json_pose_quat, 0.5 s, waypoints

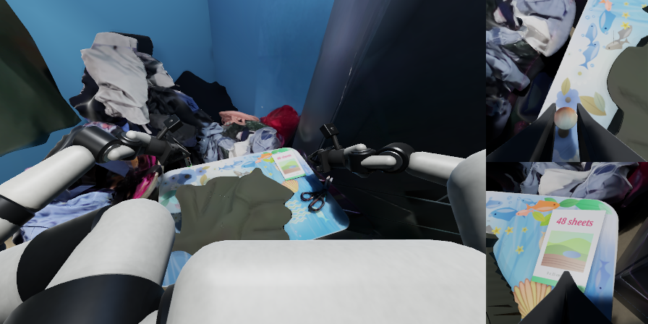R 486 -184 101, 61 45 -65, 48 -87 -15, 0. L 490 254 125, 45 -58 -68, -80 -59 -2, 19. Base. Camera 63 59 539, 68 -1 -73, 0 -100 1
{"right": {"position": [0.486, -0.184, 0.101], "rotation": [0.170, -0.887, -0.195, -0.384], "gripper": 0.000}, "left": {"position": [0.490, 0.254, 0.125], "rotation": [0.170, 0.817, -0.418, 0.360], "gripper": 0.019}, "base": [0.000, 0.000, 0.000]}

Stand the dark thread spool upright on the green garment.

{"right": {"position": [0.497, -0.211, 0.049], "rotation": [0.157, -0.894, -0.185, -0.376]}, "left": {"position": [0.477, 0.286, 0.075], "rotation": [0.172, 0.823, -0.409, 0.355], "gripper": 0.005}}
